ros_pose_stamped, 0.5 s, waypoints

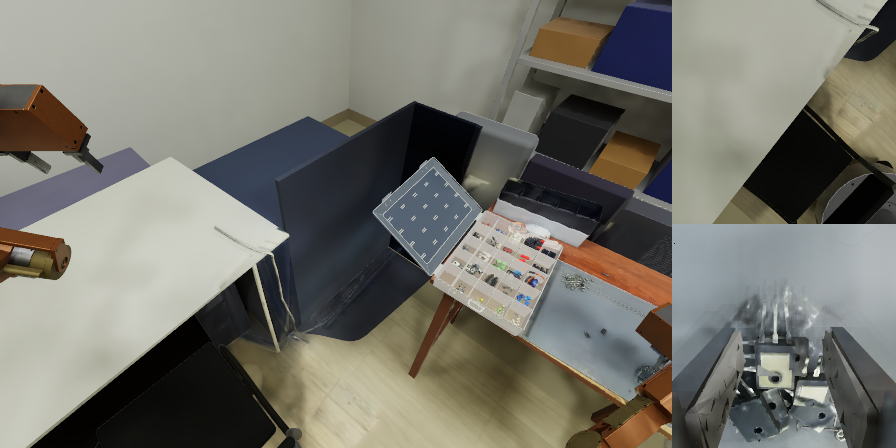R 416 -697 30, -3 -25 -97, -94 -33 11, 27. L 606 457 408, 34 -2 -94, -1 -100 2, 84. Base. Camera 163 -3 728, 70 1 -72, 1 -100 0
right_pose: {position: {x: 0.4159, y: -0.6969, z: 0.0295}, orientation: {x: 0.812, y: -0.570, z: 0.062, w: 0.113}}
right_gripper: {position: 0.0270}
left_pose: {position: {x: 0.6059, y: 0.4568, z: 0.4081}, orientation: {x: 0.985, y: -0.004, z: 0.172, w: 0.010}}
left_gripper: {position: 0.0839}
base: {forward: 0.0000, left: 0.0000, turn_left: 0.000}

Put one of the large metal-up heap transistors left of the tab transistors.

right_pose: {position: {x: 0.4161, y: -0.6987, z: 0.0225}, orientation: {x: 0.811, y: -0.566, z: 0.077, w: 0.129}}
right_gripper: {position: 0.0250}
left_pose: {position: {x: 0.6061, y: 0.4567, z: 0.4081}, orientation: {x: 0.985, y: -0.004, z: 0.172, w: 0.010}}
